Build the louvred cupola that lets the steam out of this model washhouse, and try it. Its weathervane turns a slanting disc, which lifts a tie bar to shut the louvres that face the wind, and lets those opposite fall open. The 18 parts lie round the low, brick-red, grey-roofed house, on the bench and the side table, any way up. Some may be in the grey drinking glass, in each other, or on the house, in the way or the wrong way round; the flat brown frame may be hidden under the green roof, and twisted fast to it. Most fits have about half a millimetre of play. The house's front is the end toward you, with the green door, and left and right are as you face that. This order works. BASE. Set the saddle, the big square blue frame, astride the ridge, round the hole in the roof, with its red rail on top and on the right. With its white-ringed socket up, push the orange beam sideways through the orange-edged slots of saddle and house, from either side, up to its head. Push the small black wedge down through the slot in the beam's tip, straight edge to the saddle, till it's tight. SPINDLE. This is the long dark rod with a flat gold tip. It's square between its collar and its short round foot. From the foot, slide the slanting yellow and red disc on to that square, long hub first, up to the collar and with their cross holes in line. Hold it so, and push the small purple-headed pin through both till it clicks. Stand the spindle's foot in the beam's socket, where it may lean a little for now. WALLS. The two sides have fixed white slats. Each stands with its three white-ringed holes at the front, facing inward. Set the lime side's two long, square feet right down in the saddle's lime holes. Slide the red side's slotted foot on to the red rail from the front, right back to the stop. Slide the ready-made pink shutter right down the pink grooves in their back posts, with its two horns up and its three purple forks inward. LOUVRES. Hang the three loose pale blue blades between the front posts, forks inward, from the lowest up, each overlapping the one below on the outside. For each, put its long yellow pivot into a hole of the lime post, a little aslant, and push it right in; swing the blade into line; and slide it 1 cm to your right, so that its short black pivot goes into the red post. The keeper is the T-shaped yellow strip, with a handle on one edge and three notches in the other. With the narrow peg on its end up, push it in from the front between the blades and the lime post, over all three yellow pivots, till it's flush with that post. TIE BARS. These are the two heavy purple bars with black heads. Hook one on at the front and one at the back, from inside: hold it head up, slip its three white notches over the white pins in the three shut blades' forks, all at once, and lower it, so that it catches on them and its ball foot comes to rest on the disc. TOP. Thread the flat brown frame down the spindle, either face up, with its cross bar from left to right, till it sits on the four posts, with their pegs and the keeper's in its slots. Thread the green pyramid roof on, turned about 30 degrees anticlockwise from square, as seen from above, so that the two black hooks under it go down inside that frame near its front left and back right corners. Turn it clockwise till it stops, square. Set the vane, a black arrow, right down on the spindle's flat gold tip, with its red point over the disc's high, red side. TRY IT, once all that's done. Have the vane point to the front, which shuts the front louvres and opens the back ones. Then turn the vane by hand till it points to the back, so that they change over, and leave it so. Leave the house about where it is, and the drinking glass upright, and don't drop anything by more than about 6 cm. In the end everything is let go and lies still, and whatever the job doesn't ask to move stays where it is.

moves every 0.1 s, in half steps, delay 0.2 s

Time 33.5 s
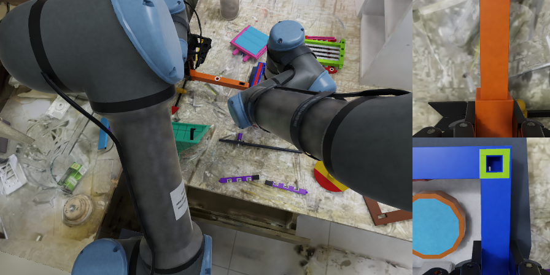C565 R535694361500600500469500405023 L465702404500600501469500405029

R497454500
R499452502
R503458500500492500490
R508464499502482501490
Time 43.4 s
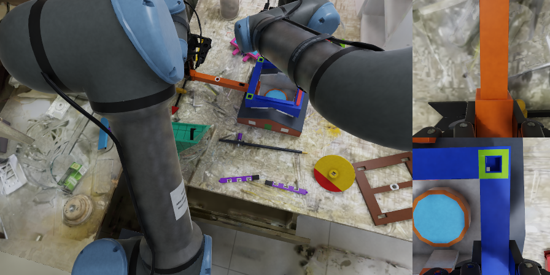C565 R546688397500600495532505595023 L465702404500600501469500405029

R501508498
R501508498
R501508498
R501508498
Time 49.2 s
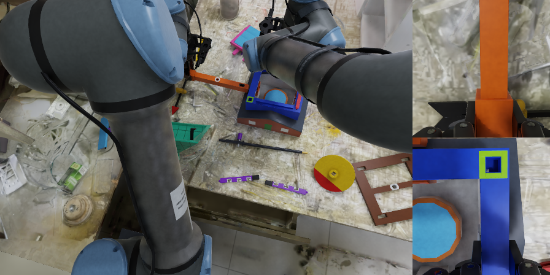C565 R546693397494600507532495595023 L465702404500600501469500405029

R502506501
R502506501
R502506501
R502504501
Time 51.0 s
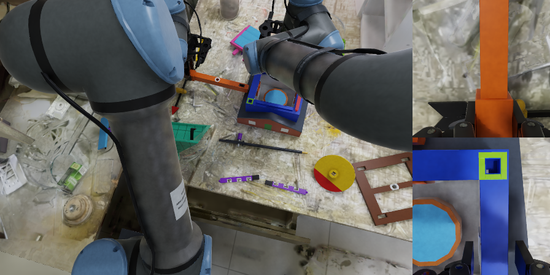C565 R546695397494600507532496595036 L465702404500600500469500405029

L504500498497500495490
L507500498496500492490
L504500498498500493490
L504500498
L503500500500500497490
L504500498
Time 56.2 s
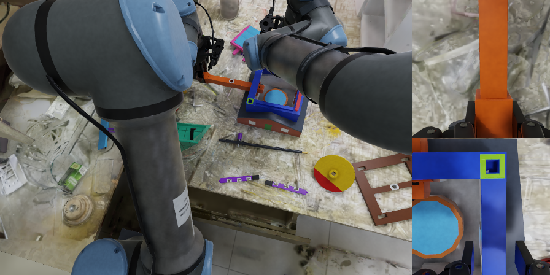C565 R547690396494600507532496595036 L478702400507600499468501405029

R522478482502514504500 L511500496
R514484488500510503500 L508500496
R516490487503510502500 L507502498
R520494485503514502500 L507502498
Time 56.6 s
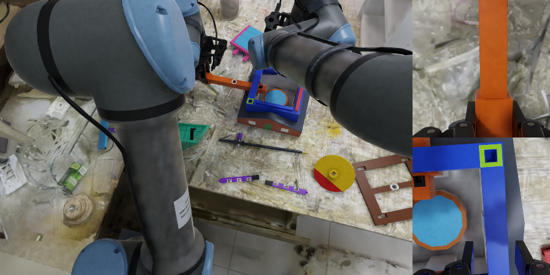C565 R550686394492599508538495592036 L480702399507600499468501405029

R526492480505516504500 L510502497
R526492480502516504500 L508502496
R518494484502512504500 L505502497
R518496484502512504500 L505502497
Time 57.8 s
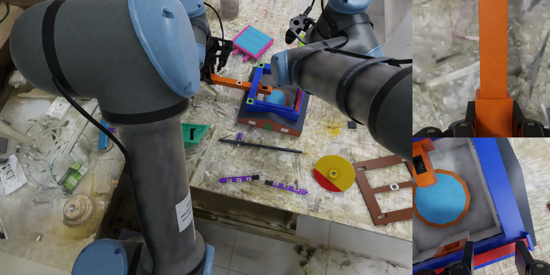C565 R561685384489598516562494578036 L484702398507600499468501405029

R522500482502514504500 L507500498
R522502482503514502500 L507500498
R523502480503516502500 L507500498
R527504478505518504500 L508500496
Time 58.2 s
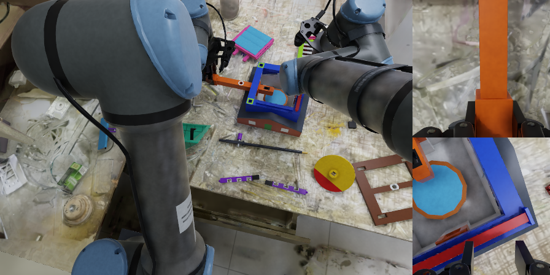C565 R564685380488597519569495572036 L486702397507600499468501405029

R526502480503518505500 L508500496
R522502482502514504500 L507502498
R522502482502514504500 L507502498
R523504480503514502500 L507502498
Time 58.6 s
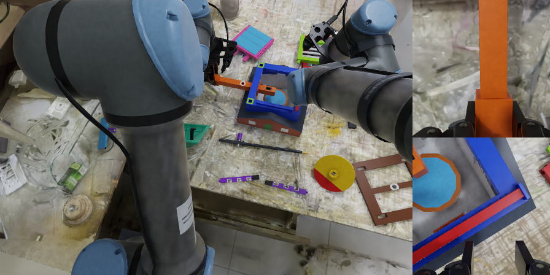C565 R569685377488597522577495564036 L487702397507600499468501405029

R527506478505516504500 L508502496
R525506479503516505500 L508502496
R522506482502516504500 L508502496
R522506482502516504505 L507502498
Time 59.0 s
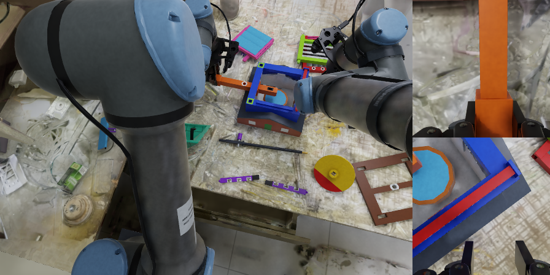C565 R573687373488596525583496556036 L489702396507600499468501405029

R523508480503516502505 L507502498
R525508479505516504505 L507502498
R525508479503516505500 L508502496
R525508482502514504500 L507502498
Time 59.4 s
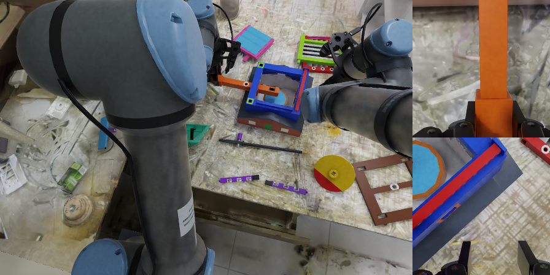C565 R577688369488595528588497548041 L490702396507600499468501405029

R523510480502514504500 L507502498
R522510482503516502500 L507502498
R525512479505516504500 L508502496
R525512479503516502500 L508502496
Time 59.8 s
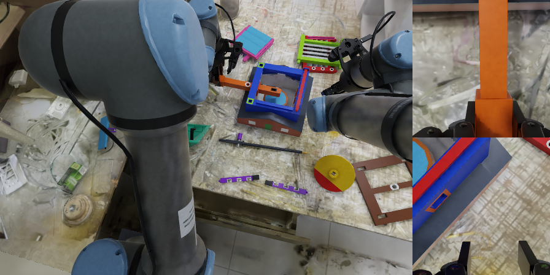C565 R581690366488594531592499539041 L492702395507600499468501405029

R525512479502516504500 L507502498
R523514480502516504500 L507502498
R523516480502516504500 L507502498
R522518479502514504500 L508502496
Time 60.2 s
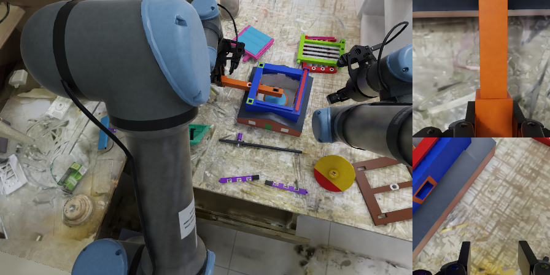C565 R585691362489593534596500530041 L493702395507600499468501405029

R525518479502516504500 L507502498
R525516479502516504500 L507502498
R517512485503510502500 L504502498
R517512485502510501500 L507502498
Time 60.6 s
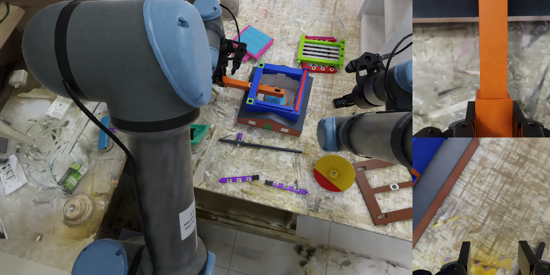C565 R589694359490593536598502520041 L494702394507600499468501405029

R518516484503510502500 L507502498
R523520480502516504500 L507502498
R523520480502514504500 L507502498
R522518479502516504500 L507502498
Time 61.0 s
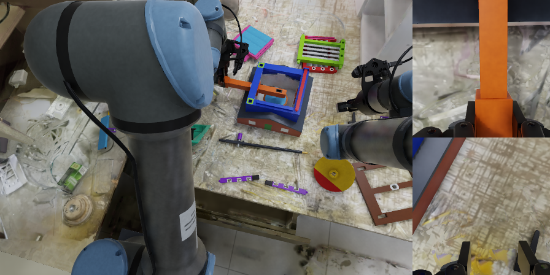C565 R592696356491592539599504514041 L496702394507600499468501405029

R518514484500510503500 L506502499
R517514485500510503500 L504502498
R516514487500510503500 L504502498
R515516484503512502500 L505502497
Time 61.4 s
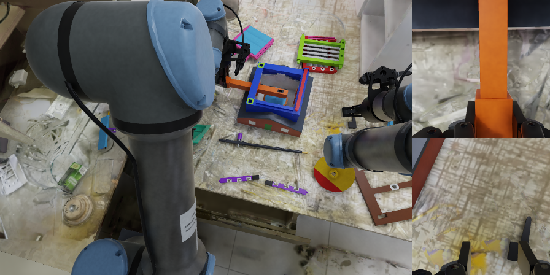C565 R595699353492591540600506506041 L497702394507600499468501405029

R517516485503510502500 L504502498
R516516487502510501500 L504502498
R514514488500508503500 L504502498
R512512489500508503500 L504502498
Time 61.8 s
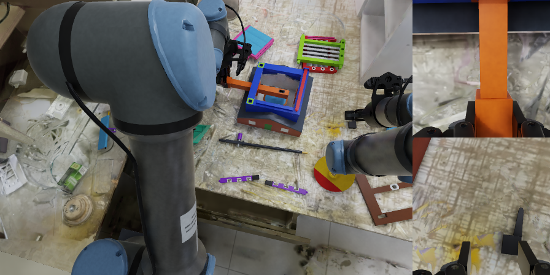C565 R598701351494590542600507500041 L498702393507600499468501405029

R510510490500506503500 L504502498
R507510491500506500500
R509508492500506500500
R509508492 L503502500
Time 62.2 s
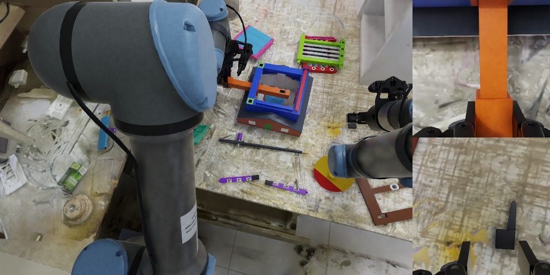C565 R600703350494590543600509495041 L498702393507600499468501405029

R506508492502504501500
R506508492
R505508494500504503500
R507508495 L501502498
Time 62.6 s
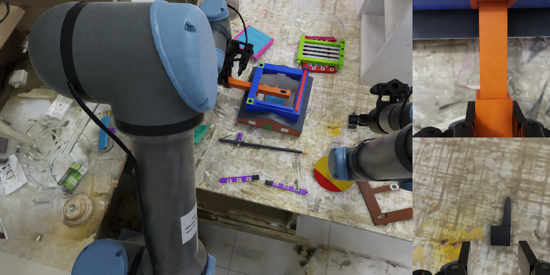C565 R601704348495590544599509493041 L499702393507600499468501405029

R507508495499504502500
R505506497
R505504497500504500500
R504504495 L501502498
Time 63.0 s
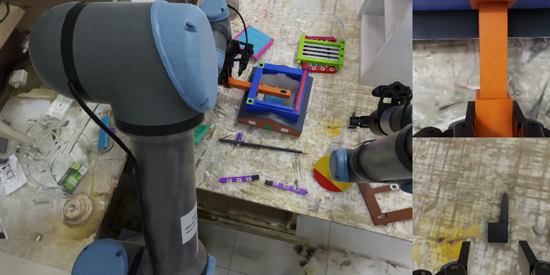C565 R602705348495590544599510491041 L499702393507600499468501405029

R504506495
R504506495500502500500 L503500500
R507506495
R507504495502504501500
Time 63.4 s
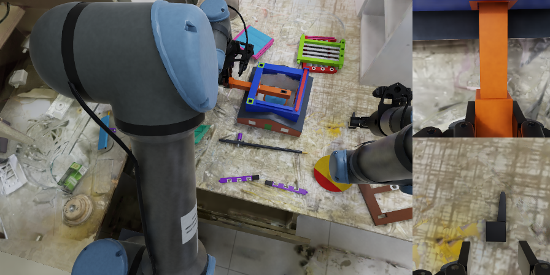C565 R602706347496590544599510490041 L499702393507600499468501405029

R507506495
R504506495 L501500498
R504506495500502500500
R502504497
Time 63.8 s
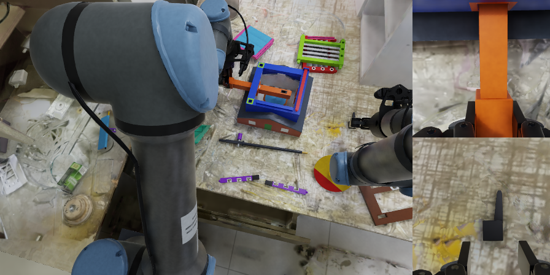C565 R603706347496589545599510488041 L499702393507600499468501405029

R502504497
hold
hold
hold
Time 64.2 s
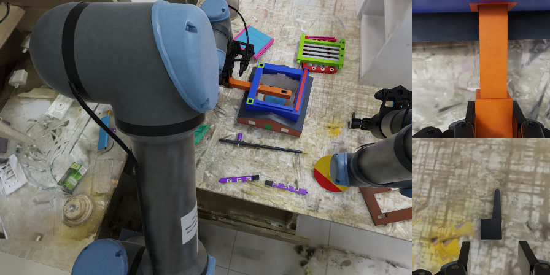C565 R603707346496589545599510488041 L499702393507600499468501405029

hold
L503500500
L506500499
L506500499
L506500499
L506500499
L506500499
L506500499
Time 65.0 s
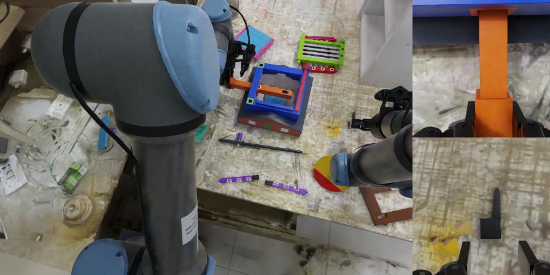C565 R603707346496589545599510488041 L501702392507600499468501405029

L506500499
L506500499
L504500501
L506500499
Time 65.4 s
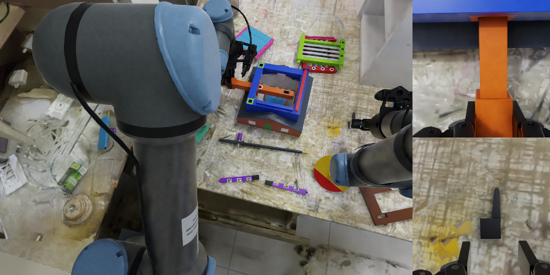C565 R603707346496589545599510488041 L502702392507600499468501405029

L506500499
L506500499
L504500501
L506500499
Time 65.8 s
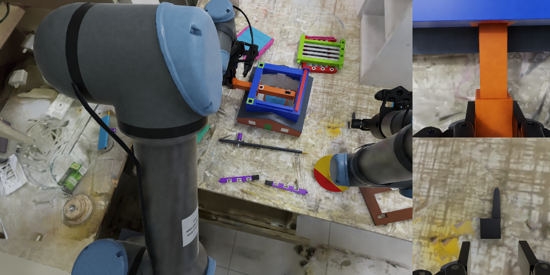C565 R603707346496589545599510488041 L503702392507600499468501405029

L506500499
L506500499
L506500499
L506500499
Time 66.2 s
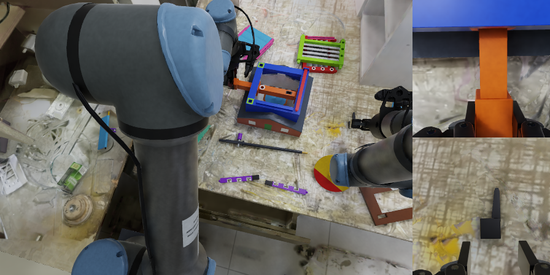C565 R603707346496589545599510488041 L503702391507600499468501405029

L507500501
L508500499
L510500497
L508500499
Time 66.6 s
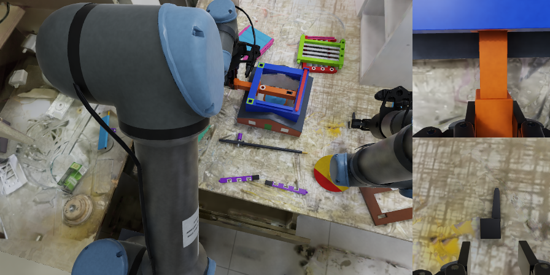C565 R603707346496589545599510488041 L504702391506600499468501405029

L508500499
L500500500
L500500500
hold
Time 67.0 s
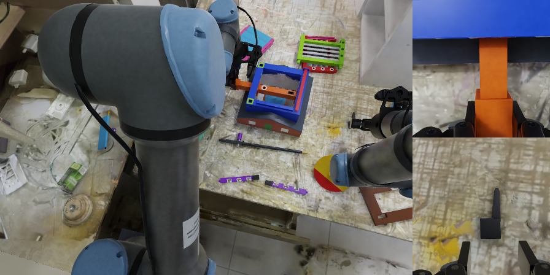C565 R603707346496589545599510488041 L505702391506600499468501405029

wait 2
L499500502
L498500503500500503490
L498498503
L499500502
L502500501
L504500501
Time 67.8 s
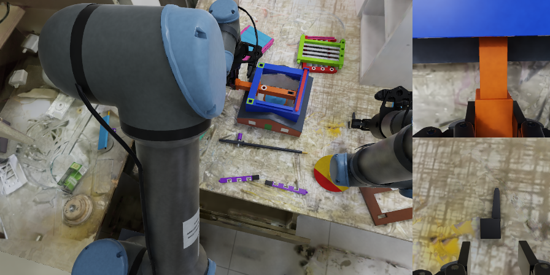C565 R603707346496589545599510488041 L505702391506600499468501405029

L506500499
L506500499
L506500499
L506500499
L508500499
